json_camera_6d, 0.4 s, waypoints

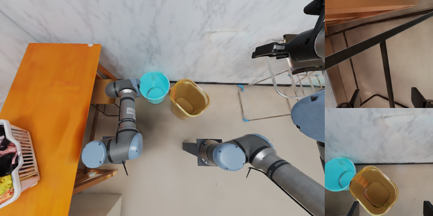R 373 -190 416, 0 -24 97, 100 4 1, 87. L -476 -177 1404, -68 32 65, 73 31 61, 75. Camera 1514, 0 -27 -96
{"right": {"position": [0.373, -0.190, 0.416], "rotation": [0.041, -0.970, -0.240, 0.999, 0.039, 0.011], "gripper": 0.087}, "left": {"position": [-0.476, -0.177, 1.404], "rotation": [0.010, -0.893, 0.450, 0.729, 0.315, 0.608], "gripper": 0.075}}

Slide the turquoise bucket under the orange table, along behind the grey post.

{"right": {"position": [0.373, -0.190, 0.416], "rotation": [0.041, -0.970, -0.240, 0.999, 0.039, 0.011], "gripper": 0.087}, "left": {"position": [-0.397, -0.159, 1.263], "rotation": [0.010, -0.892, 0.453, 0.729, 0.316, 0.607], "gripper": 0.087}}
